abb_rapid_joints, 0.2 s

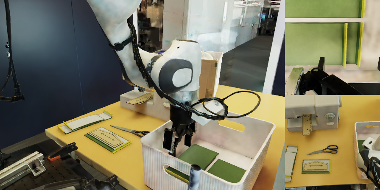R joints -53 34 32 -117 -31 144 -97, 550 -210 93, 0 -1 -100, -99 -12 0, 88. Camera 73 -566 493, 63 70 -33, 75 -66 0
MoveAbsJ [-52.6,33.8,31.6,-117.4,-30.8,143.7,-97.2], vmax, fine, tool0;
g_MoveTo 88.4;

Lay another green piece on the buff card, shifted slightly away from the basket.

MoveAbsJ [-52.4,35.3,31.5,-116.3,-31.0,143.9,-97.2], vmax, fine, tool0;
